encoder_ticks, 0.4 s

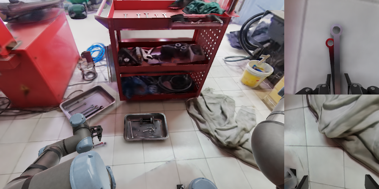R joints -143 -99 -87 -103 103 -56, 223 -717 271, 0 38 -93, 0 -93 -38, 88. L joints -65 -76 -149 -45 90 101, 307 296 33, 0 0 -100, -97 -24 0, 25. Camera -106 -15 959, 69 -3 -73, -3 -100 1
419,927,1059,879,3223,1416,88,1307,1179,355,1538,3072,3197,25

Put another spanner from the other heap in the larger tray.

419,927,1059,879,3223,1416,88,1306,1163,350,1558,3072,3196,24
